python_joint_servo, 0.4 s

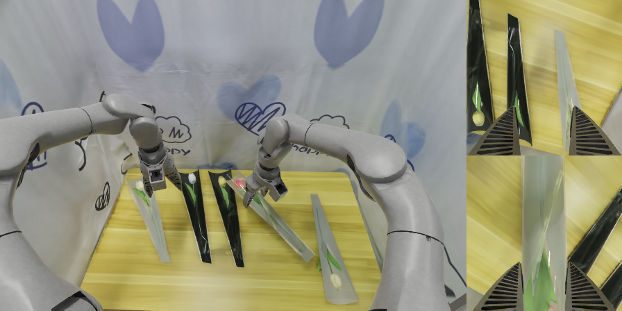R joints 35 -21 -118 -72 -57 62 12, 583 -59 88, 16 12 -98, -63 78 0, 76. L joints -59 42 142 -89 -3 -37 -57, 543 257 179, 12 4 -99, -30 95 0, 94. Camera -51 -7 937, 71 3 -70, 4 -100 -1
right.servo_j([0.605, -0.365, -2.059, -1.249, -0.999, 1.075, 0.207])
right.gripper.move(0.076)
left.servo_j([-1.036, 0.728, 2.485, -1.561, -0.060, -0.647, -0.994])
left.gripper.move(0.094)

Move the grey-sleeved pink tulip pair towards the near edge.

right.servo_j([0.653, -0.428, -2.078, -1.432, -1.456, 1.044, -0.218])
right.gripper.move(0.074)
left.gripper.move(0.095)
